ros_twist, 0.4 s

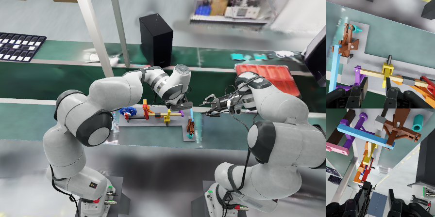R 434 -224 286, -3 84 -55, -94 -21 -28, 46. L 450 -69 252, 2 1 -100, -25 97 1, 34. Camera -132 6 1185, 53 0 -85, 4 -100 2

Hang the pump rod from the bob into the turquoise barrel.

right_twist: {linear: {x: -0.093, y: 0.196, z: 0.054}, angular: {x: -0.03, y: -0.53, z: 0.29}}
right_gripper: {position: 0.046}
left_twist: {linear: {x: -0.039, y: 0.283, z: 0.017}, angular: {x: -0.02, y: 0.05, z: 0.40}}
left_gripper: {position: 0.035}
